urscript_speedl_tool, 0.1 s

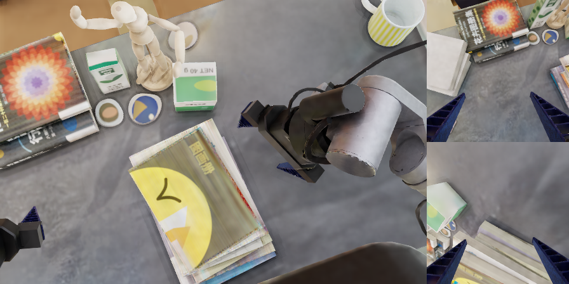R 86 925 168, -36 92 13, 69 36 -63, 103. L -327 813 42, -5 84 53, 100 1 8, 103. Camera 1017, 0 98 18, 100 0 0

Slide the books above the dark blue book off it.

speedl(in_tool([-0.015, 0.096, 0.030, -0.35, -0.06, 0.65]), a=5) # right
rq_move(0) # right
speedl(in_tool([0.000, 0.000, 0.000, 0.00, 0.00, 0.00]), a=5) # left
rq_move(0) # left
